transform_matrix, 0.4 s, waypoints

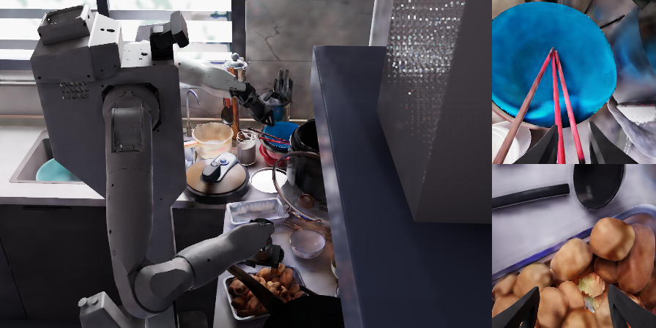R 370 -232 97, 10 29 -95, 95 -32 0, 58. L 500 442 236, 56 13 -82, 41 -90 13, 25. Camera 150 -1466 1356, 11 82 -56, 99 -13 0
right matrix: 0.305 0.947 0.101 0.370 0.902 -0.321 0.289 -0.232 0.306 0.003 -0.952 0.097; gripper: 0.058
left matrix: 0.722 0.410 0.558 0.500 0.409 -0.903 0.134 0.442 0.559 0.132 -0.819 0.236; gripper: 0.025

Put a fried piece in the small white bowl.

right matrix: 0.282 0.956 0.082 0.370 0.914 -0.294 0.280 -0.215 0.291 -0.004 -0.957 0.048
left matrix: 0.722 0.409 0.558 0.500 0.408 -0.903 0.134 0.442 0.559 0.131 -0.819 0.236; gripper: 0.026
